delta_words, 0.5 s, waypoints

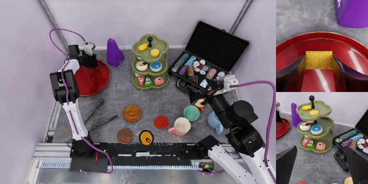R 225 576 359, -36 -4 93, 93 4 36, 87. L -331 897 742, 39 62 68, 88 -3 -47, 45. Camera 954, -3 87 49, 100 3 0

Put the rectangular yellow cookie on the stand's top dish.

R right 0 tipaway 0 L left 4 up 28 away 5 tipaway 3 tipleft 1 close 13
